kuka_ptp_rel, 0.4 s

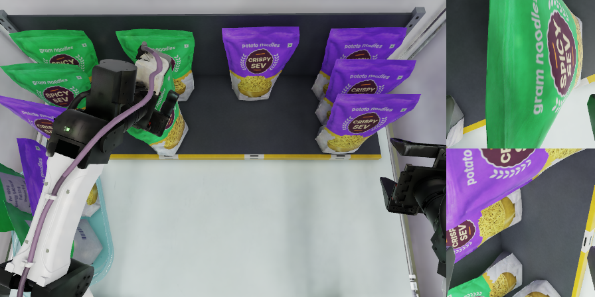R joints -11 77 91 -59 4 81, 352 -349 328, 69 -20 -69, -71 -2 -70, 84. L joints -19 118 135 -62 -6 13, 485 169 297, 70 -13 -70, -39 -89 -23, 86. Camera 181 -22 902, 32 2 -95, 2 -100 -1

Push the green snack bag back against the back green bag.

R: GRIP(85.6)
L: PTP_REL {A1 -2.51, A2 1.55, A3 2.63, A4 -2.51, A5 -1.74, A6 -2.13}
